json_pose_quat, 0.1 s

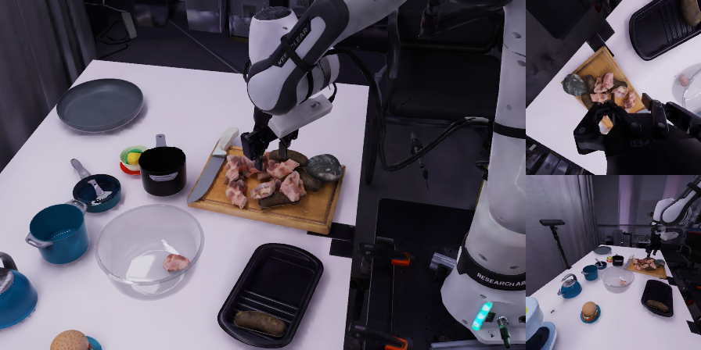R 434 -232 169, 0 0 -100, 65 76 0, 64. Camera 260 712 970, 15 -74 -66, -98 -20 0
{"arm": {"position": [0.434, -0.232, 0.169], "rotation": [0.001, -0.347, -0.938, -0.001], "gripper": 0.064}}

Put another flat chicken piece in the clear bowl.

{"arm": {"position": [0.425, -0.237, 0.176], "rotation": [0.000, -0.359, -0.933, -0.002]}}
